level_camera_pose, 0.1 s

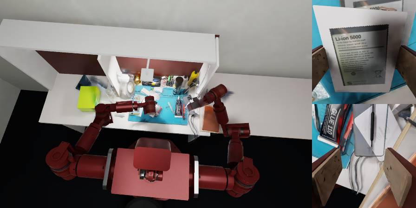R 277 1103 368, -5 99 14, 94 0 35, 40. L -16 1218 381, 6 100 6, 84 -2 -54, 65. Camera 1263, 1 94 33, 100 -1 0
R569776342495599514594500535040 L496804345506600506584498446065

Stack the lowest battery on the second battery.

L503804348507599512585500448053
